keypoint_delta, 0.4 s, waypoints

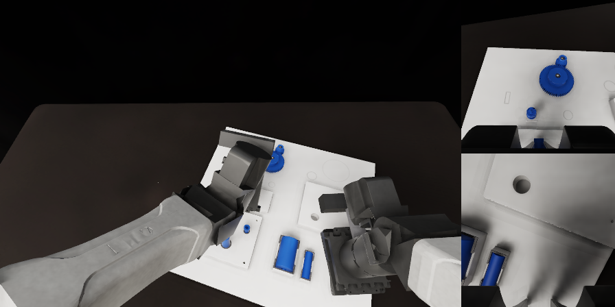R 198 540 94, -1 99 16, 100 1 5, 28. L 31 528 286, 26 64 72, 95 -4 -31, 10. Camera 559, 0 80 59, 100 1 0

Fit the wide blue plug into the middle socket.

R504517511495497516504496516 L497515486491484516510482510
